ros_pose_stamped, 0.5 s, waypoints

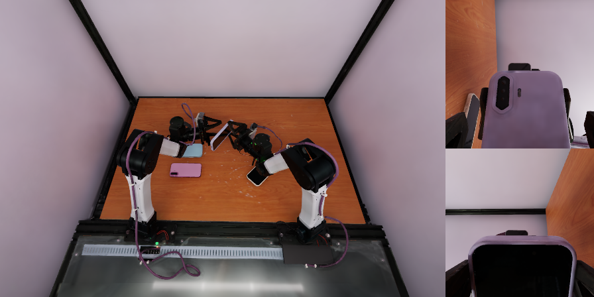R 415 -13 146, 73 69 -1, -1 -1 -100, 75. L 412 37 146, 23 -97 -1, 2 -1 100, 89. Camera -118 0 851, 52 2 -85, 2 -100 -2
right_pose: {position: {x: 0.4148, y: -0.0128, z: 0.1458}, orientation: {x: -0.653, y: 0.283, z: -0.277, w: 0.646}}
right_gripper: {position: 0.0748}
left_pose: {position: {x: 0.4124, y: 0.0365, z: 0.1460}, orientation: {x: 0.705, y: 0.088, z: 0.076, w: 0.699}}
left_gripper: {position: 0.0887}

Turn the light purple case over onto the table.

right_pose: {position: {x: 0.4147, y: -0.0127, z: 0.1430}, orientation: {x: -0.656, y: 0.286, z: -0.276, w: 0.642}}
right_gripper: {position: 0.0344}
left_pose: {position: {x: 0.3947, y: 0.0123, z: 0.1459}, orientation: {x: 0.707, y: 0.065, z: 0.066, w: 0.701}}
left_gripper: {position: 0.0891}
